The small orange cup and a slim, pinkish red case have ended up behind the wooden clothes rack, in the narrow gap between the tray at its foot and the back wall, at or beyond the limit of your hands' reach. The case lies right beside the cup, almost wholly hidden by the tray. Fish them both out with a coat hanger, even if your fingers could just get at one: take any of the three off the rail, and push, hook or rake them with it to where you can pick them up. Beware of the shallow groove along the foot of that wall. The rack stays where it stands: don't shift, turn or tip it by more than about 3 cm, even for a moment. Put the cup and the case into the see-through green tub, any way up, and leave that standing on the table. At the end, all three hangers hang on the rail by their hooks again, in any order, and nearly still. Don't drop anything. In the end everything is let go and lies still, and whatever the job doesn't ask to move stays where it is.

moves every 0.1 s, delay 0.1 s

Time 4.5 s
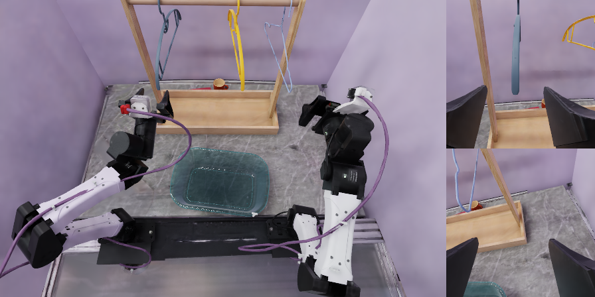C559 R572635370508510599597523489088 L450632381507460591600501493072

L500494500
L500495500
L500496500
hold
hold
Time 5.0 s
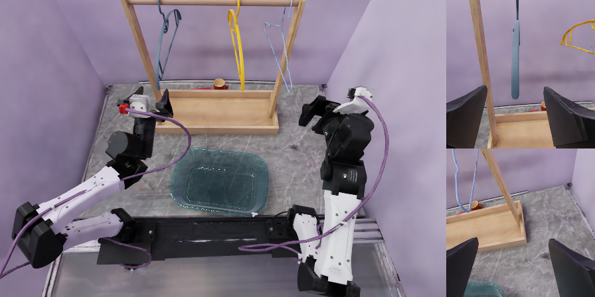C559 R572635370508510599597523489088 L450631381508458590600501492072

hold
hold
L501502508501500500500
L501503516503500500500
L502504528506500499500
L504504533508501499500
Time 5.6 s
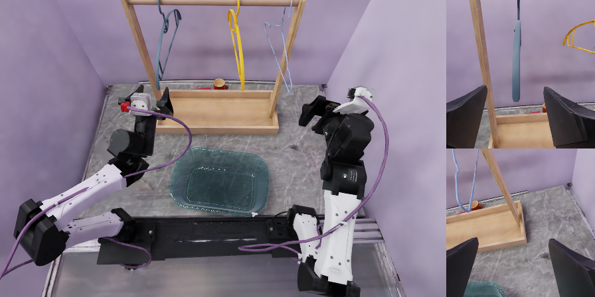C559 R572635370508510599597523489088 L449633386506458590600503494072

L505500533510502497500
L505494527511504496500
L504488517511504495500
L503486511510504495500
L503487508508503495500
